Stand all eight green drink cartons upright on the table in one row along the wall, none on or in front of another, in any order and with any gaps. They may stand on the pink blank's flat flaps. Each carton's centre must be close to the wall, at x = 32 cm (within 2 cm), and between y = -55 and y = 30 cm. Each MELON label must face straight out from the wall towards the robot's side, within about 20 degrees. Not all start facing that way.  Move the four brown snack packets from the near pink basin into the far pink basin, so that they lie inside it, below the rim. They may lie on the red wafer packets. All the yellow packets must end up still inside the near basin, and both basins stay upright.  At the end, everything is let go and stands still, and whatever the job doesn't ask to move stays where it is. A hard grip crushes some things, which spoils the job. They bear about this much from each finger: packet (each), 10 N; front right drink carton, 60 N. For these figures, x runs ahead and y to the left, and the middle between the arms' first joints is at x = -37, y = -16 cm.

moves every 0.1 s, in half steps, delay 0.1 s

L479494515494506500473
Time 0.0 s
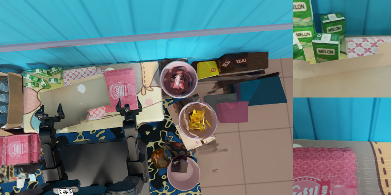C585 R470803280493534594600497509099e491817166 L357806271494538592600498508099e351816156

L454488531488512499473
L424472549488512505484
L414474552486510505500
L422482547484510505500
L444492530488504503500
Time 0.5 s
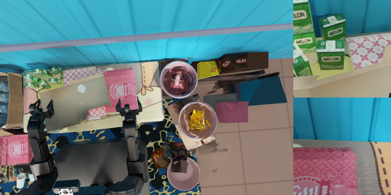C585 R470803280493534594600497509099e491817166 L347802279507550587600498493070e338812166

L444490532490506503500
L445490536484512501500
L418482548484510505500
L437482538492504503500
L444492532488504503500
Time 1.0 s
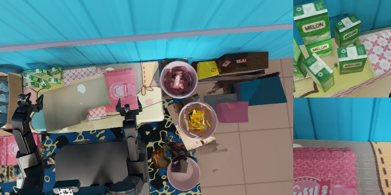C585 R470803280493534594600497509099e491817166 L334798288513557581599500485070e324803178

L446498532482512503500
L422482547482512505500
L435480535490504505500
L442492532488504503500
L452504531482512503500
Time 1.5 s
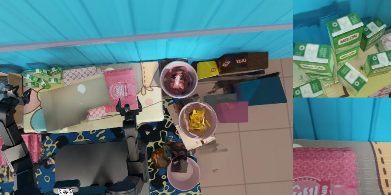C585 R470803280493534594600497509099e491817166 L324796295519567572596500474070e314791188

L435492541482510505500
L437488540490504503500
L456510531492502501500
L484536523492500499500
L493540518492498499500
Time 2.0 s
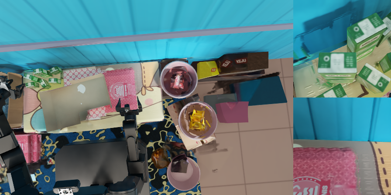C585 R470803280493534594600497509099e491817166 L314795302521573565594502467070e309782197

L503526518
L505516518
L503514514
L501514512
L501514512
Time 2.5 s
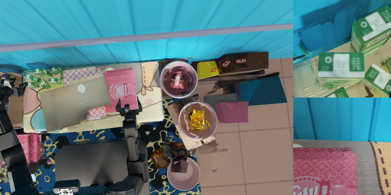C585 R470803280493534594600497509099e491817166 L314801305521574564595501467070e310781199

L503512512
L503512512
L501506508
L502502506
L500498504
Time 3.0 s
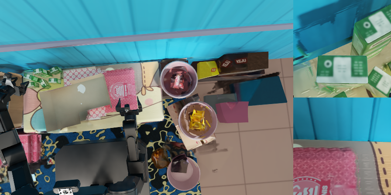C585 R470803280493534594600497509099e491817166 L315804307521574563595501467070e310781201

L502498504
L500498504
L500498504
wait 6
L507516511
L513532521500502500500
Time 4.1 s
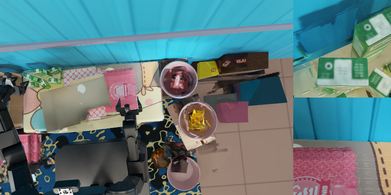C585 R470803280493534594600497509099e491817166 L314804308521574564595501468070e311780202

L515530515
L507530513
L501524512
L503524512
L505522510
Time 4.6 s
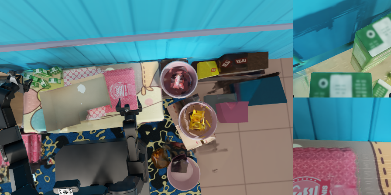C585 R470803280493534594600497509099e491817166 L317811312522574564594501467070e313780205

L503518508
L501516508
L501514508
L504514506
L504514506
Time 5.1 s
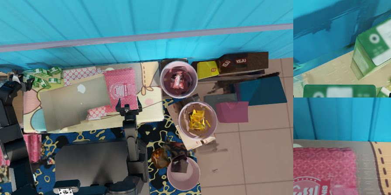C585 R470803280493534594600497509099e491817166 L318814315522574563594500467070e314779207

L502510504
L500504502
hold
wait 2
L498500500500500500494
L498500500500500500494
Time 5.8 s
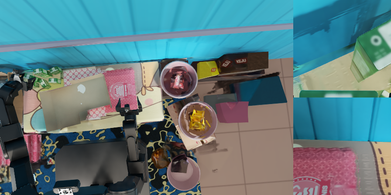C585 R470803280493534594600497509099e491817166 L318815315522574563594500467069e314779208

L498500500500500500489
L498500498500500500489
L498498500500500500489
L498498500500500500489
L500498500500500500489
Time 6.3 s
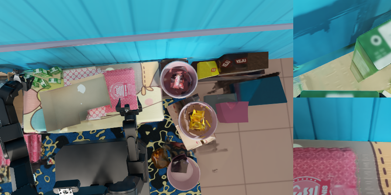C585 R470803280493534594600497509099e491817166 L318815315522574563594500466049e314779208

L500500498500500500489
L500500500500500500489
L500500500502500500489
L500500500500500500494
L500500498500500500494
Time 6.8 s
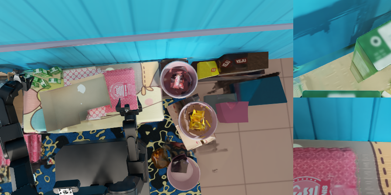C585 R470803280493534594600497509099e491817166 L318815315523574563594500466047e314779208

L500482498500500500494
L500464498500500500505
L502420502
L500382506506500500500
L497358512512500501500
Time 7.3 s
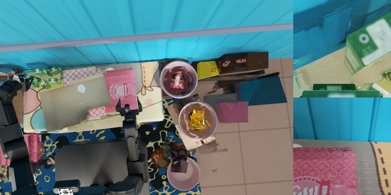C585 R470803280493534594600497509099e491817166 L319810313523578559594498466047e314778209

L497352516512500501500
L507392513510500503500
L517432511508500501500
L543478509504498500500
L567498515504494498500
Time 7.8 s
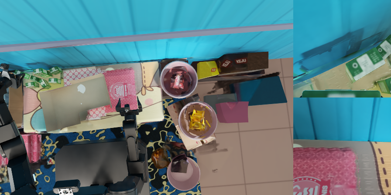C585 R470803280493534594600497509099e491817166 L320788315520576562595501468047e314775211

L589510516
L591526511502500498500
L576528509502496500500
L556514506e518514503
L560510508502500500500e520512505
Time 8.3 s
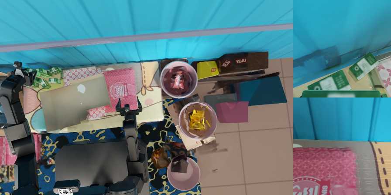C585 R470803280493534594600497509099e491817166 L336792319518575564596500473047e323782214

L561514510502498502500
L575518513504498500500
L566516507
L562520504500500498500
L560518508502494500500
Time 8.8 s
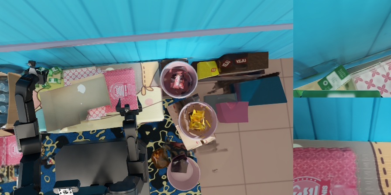C585 R470803280493534594600497509099e491817166 L350797322516575564597501475047e331785216

L577522512502496498500
L568516505
L562518504500500498500
L554522508500494500500
L576528509500496498500
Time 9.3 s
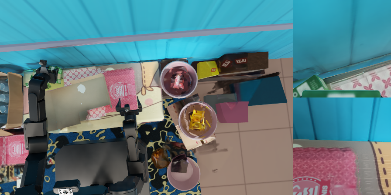C585 R470803280493534594600497509099e491817166 L362801324512574566598501481047e339788219

L566524507
L560530504498500500500
L552532508498494502500
L570538509496496498500
L564526505
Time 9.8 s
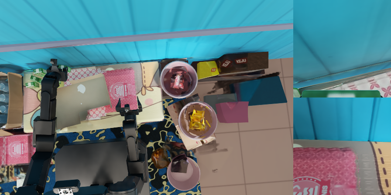C585 R470803280493534594600497509099e491817166 L377806327510573567599501485047e350790222

L558526504498498500500
L553526510500492502500
L574534509
L566520507
L557512512500498500500
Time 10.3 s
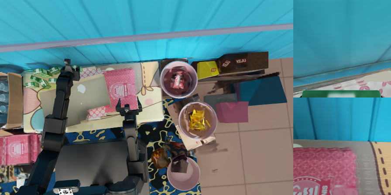C585 R470803280493534594600497509099e491817166 L393814328509575566599500486047e361790224

L551512520502492500500
L573520517500494500500
L562514508e533478520
L550524506e521478520
L527530512500498504500
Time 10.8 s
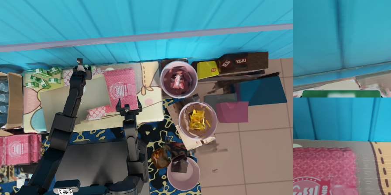C585 R470803280493534594600497509099e491817166 L406818331507573568600500490047e371787228

L520530507
L524530502
L514526503
L504526504
L502522502
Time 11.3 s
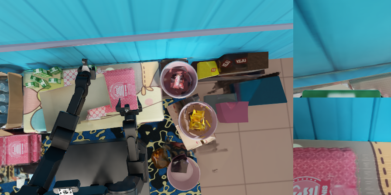C585 R470803280493534594600497509099e491817166 L407826332504574567600502492047e373785230

L508514503
L510506505e497486512
L510506505e495484514
L499504508504502504500
L494508506
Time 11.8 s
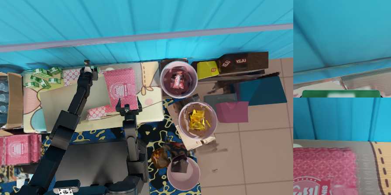C585 R470803280493534594600497509099e491817166 L410830332506574567600500491047e374783231

L494510502
L496508500
L496506500
L496506500
L496506500
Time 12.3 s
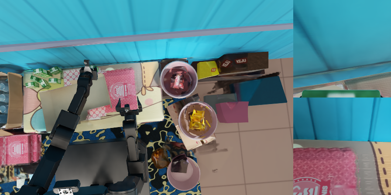C585 R470803280493534594600497509099e491817166 L409830332505573568600500492047e374783231

L498506498
L498506498
L500506498
L498506498
L498506498
hold
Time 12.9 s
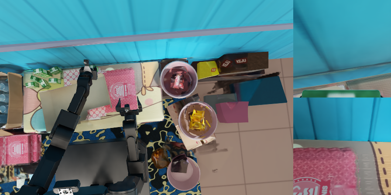C585 R470803280493534594600497509099e491817166 L409831333505574568600500492047e374782231

L500502498500500500522
L500500498500500500522
L502500500500500500516
L504498500
hold
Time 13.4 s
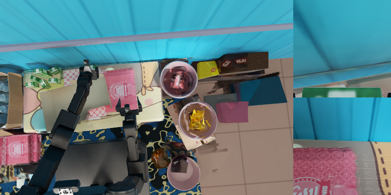C585 R470803280493534594600497509099e491817166 L409831332505574567600501492068e374782231

L500494502
L502496502
L502478500
L500462500
L500430504
L486414505
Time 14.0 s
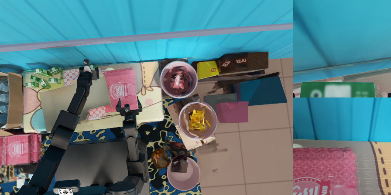C585 R470803280493534594600497509099e491817166 L409828331505576565600499493068e373783231

L466422500508498501500
L450438492508496501500
L437460481504494502500e437514483
L429470481504494502500e433512481
L431466483506496502500
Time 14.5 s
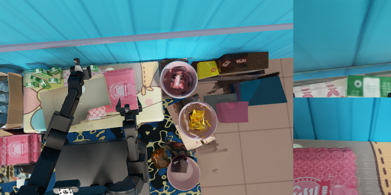C585 R470803280493534594600497509099e491817166 L397814328502575566600500497068e362786228

L435466481504496500500
L435468479504496500500
L431468481504494500500
L429468481504494500500
L431468481504494500500
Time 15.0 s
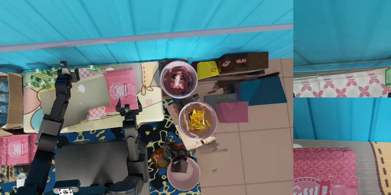C585 R470803280493534594600497509099e491817166 L381809323498575566600501501068e349788223

L431468481504494498500
L429470479502494498500
L429470479502494500500
L431470479504494500500
L431470479504494500500
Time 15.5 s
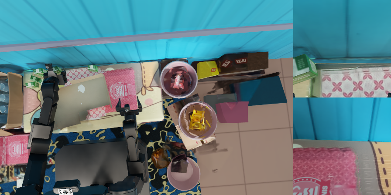C585 R470803280493534594600497509099e491817166 L364803319494574567600501507068e338788218

L431472477502494500500
L431472479502494500500
L429470479502494500500
L429470477502494500500
L429470477502494500500
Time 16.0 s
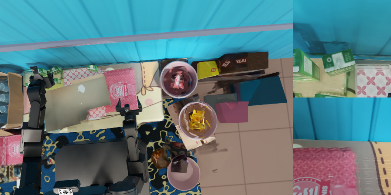C585 R470803280493534594600497509099e491817166 L349798314491575566599501512068e329787213

L433476481502494500500
L439480484
L463488489502498500500
L476500496
L488508505
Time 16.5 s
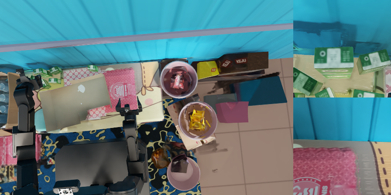C585 R470803280493534594600497509099e491817166 L336794311489574566599501516068e322786208

L487522509
L487530513
L489532513
L493526512
L499518510
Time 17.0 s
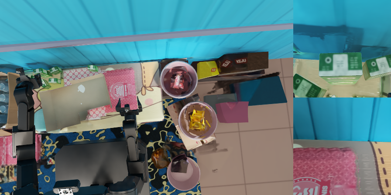C585 R470803280493534594600497509099e491817166 L333798313488574567599501516068e322786208

L503514510
L503514510
L503514512
L503512512
L503504508
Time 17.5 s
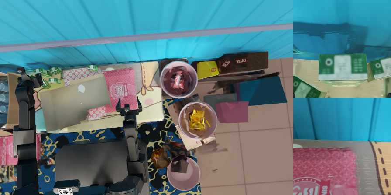C585 R470803280493534594600497509099e491817166 L332803315488574566599501516068e323786209

L504496506
L504492506
L506492506
L506492506
L504494506
L502498504
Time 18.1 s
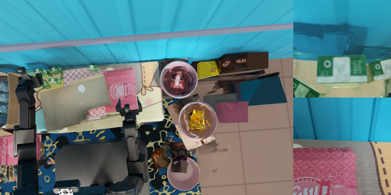C585 R470803280493534594600497509099e491817166 L333803315489574566599501516068e323786209

hold
hold
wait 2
L499518512500498500500
L498534524
L499534516
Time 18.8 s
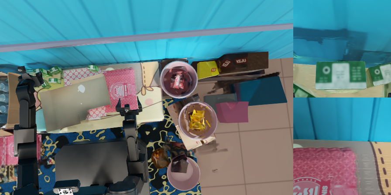C585 R470803280493534594600497509099e491817166 L332804317489573567599500517068e324786210

L495532512
L493528514
L497530514
L499526512
L499522508
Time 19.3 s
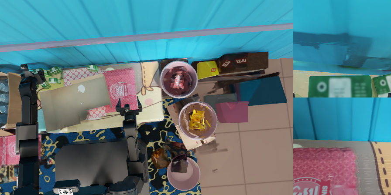C585 R470803280493534594600497509099e491817166 L332811322488574567599500517068e326785213

L497516508498498500500
L497516508
L499516508
L500516506
L500512504
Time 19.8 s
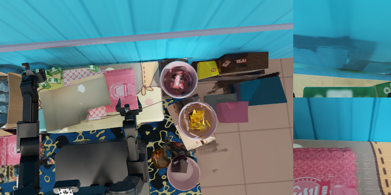C585 R470803280493534594600497509099e491817166 L331814324488574566598500518068e328785215

L500506502
hold
hold
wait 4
L500502498500500502494
L500502498500500500494
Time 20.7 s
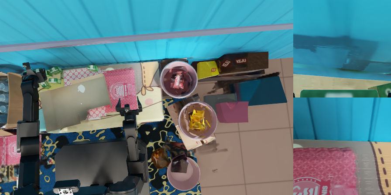C585 R470803280493534594600497509099e491817166 L331815324488574566598500518068e328784215

L498500500500500500489
L498500500500500500489
L498500500500500500489
L498500500500500500489
L498500500500500500489
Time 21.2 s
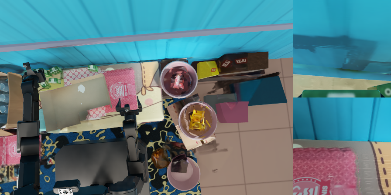C585 R470803280493534594600497509099e491817166 L332815324488574566598500518049e328784215

L498500500500500500489
L498500498500500500489
L498500498500498500494
L500500500500500500494
L500492500500500500494
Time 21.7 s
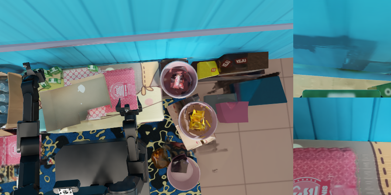C585 R470803280493534594600497509099e491817166 L331815324488574566598500518048e328784215

L500482498500500500505
L506478500
L512476505
L539478509504504502500
L565478513504506502500
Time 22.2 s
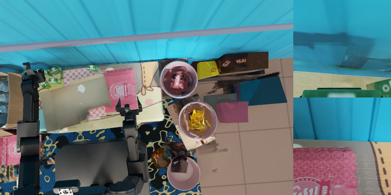C585 R470803280493534594600497509099e491817166 L332814323488575564598500518048e329784216

L569480515504508500500
L577480516506508498500
L571478515506506500500
L579478516504508500500
L591478517504510500500
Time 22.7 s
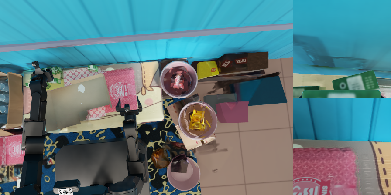C585 R470803280493534594600497509099e491817166 L346814325490575565599500514048e335786218

L589476518506508500500
L583476518504508500500
L585480516504508500500
L583482516504508500500
L581486514502508500500
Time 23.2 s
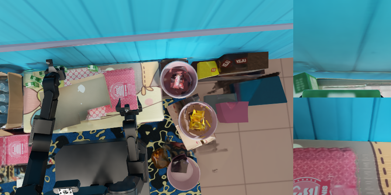C585 R470803280493534594600497509099e491817166 L366812328495575566600500508048e344786223

L577490514502506502500
L577490516502506502500
L579488514502506500500
L569500511502506500500
L559512512502506502500
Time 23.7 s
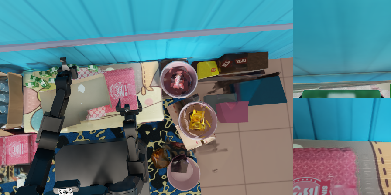C585 R470803280493534594600497509099e491817166 L385812330499574567600500503048e355785227

L540540507
L524554506
L512544501
L504544496
L504540498
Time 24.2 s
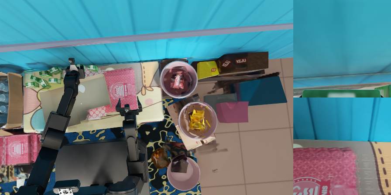C585 R470803280493534594600497509099e491817166 L391820332498573568600501501048e361785229

L508540495
L506536494
L506530494
L506526494
L508524495
